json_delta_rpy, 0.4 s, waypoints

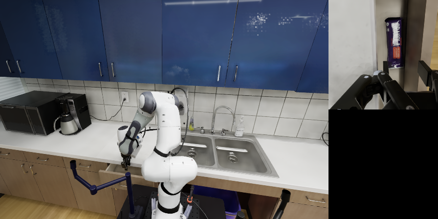R 311 375 178, 0 0 -100, -100 -1 0, 49. Camera -556 -90 1069, 90 18 -40, 20 -98 0

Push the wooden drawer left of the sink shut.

{"arm": {"position": {"x": -31.3, "y": 16.0, "z": 6.4}, "rotation": {"roll": -1.9, "pitch": -8.2, "yaw": -1.2}, "grip": 0.05}}
